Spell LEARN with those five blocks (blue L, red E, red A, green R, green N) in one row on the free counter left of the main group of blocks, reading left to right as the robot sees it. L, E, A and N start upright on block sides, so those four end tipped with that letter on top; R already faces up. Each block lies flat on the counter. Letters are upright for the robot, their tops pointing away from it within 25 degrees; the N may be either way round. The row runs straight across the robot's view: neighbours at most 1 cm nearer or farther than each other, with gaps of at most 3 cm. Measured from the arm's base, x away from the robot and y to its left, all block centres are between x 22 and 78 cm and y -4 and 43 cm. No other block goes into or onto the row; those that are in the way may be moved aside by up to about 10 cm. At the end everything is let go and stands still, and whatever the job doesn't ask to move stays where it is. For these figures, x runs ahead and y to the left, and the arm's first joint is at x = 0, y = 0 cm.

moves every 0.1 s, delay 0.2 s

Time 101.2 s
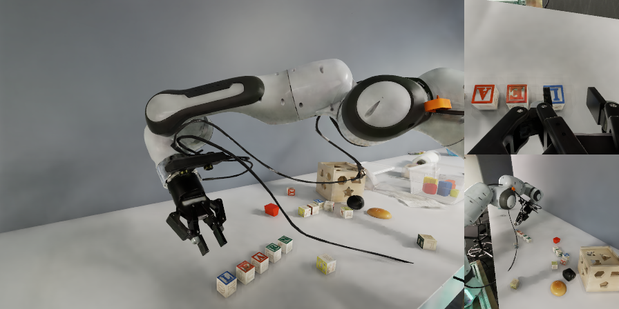C511 R491566357545572447425498434042e567495356

R507500507509498505500
R507503504505498502500
R506505502
R503504502
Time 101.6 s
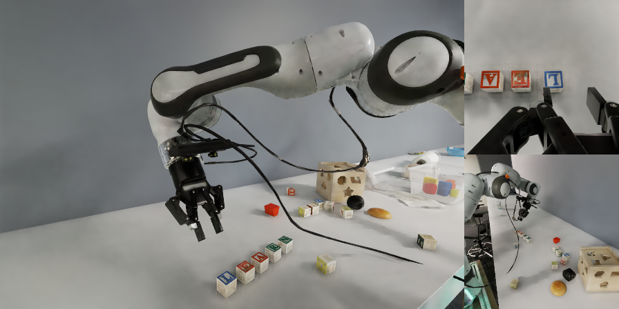C511 R491563359539580455425500434042e573484353

R502503502
R501501502
hold
hold
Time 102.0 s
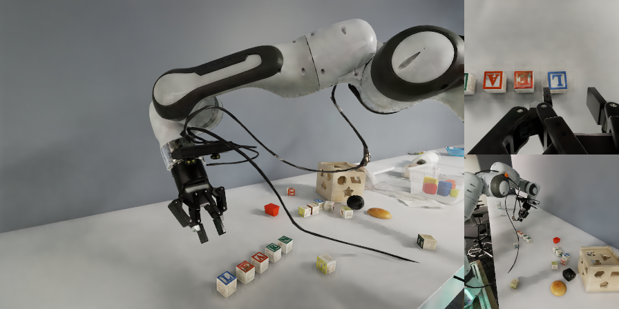C511 R492565360539581456426500433042e573482353

hold
hold
hold
hold
